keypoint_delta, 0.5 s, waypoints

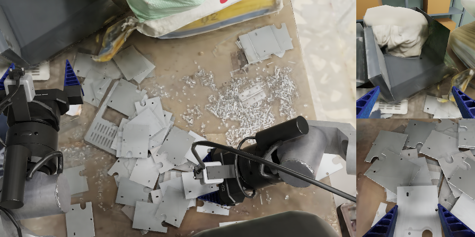R 46 1078 136, -69 71 -13, -16 3 99, 58. L -268 883 340, -8 27 96, 100 2 8, 103. Camera 1097, 0 97 26, 100 0 0

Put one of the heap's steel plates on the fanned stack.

R540459552482509580536503557
